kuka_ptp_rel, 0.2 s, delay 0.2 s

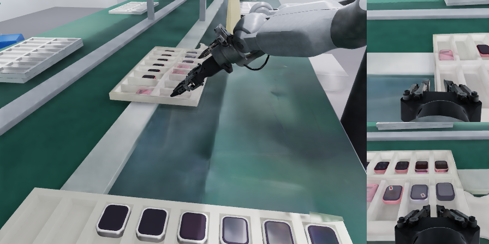R joints 117 -72 -151 90 19 -35 3, 593 -291 30, 79 1 -61, 1 -100 0, 14. L joints 22 -52 42 -89 -79 13 -51, 600 140 61, 77 0 -64, 0 -100 0, 33. Camera 408 864 425, 19 -82 -54, -98 -22 -1

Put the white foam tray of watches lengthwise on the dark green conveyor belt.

R: GRIP(0.0)
L: PTP_REL {A1 0.57, A2 0.33, A3 0.22, A4 -0.60, A5 0.67, A6 -0.88, A7 -0.26}
L: GRIP(34.2)
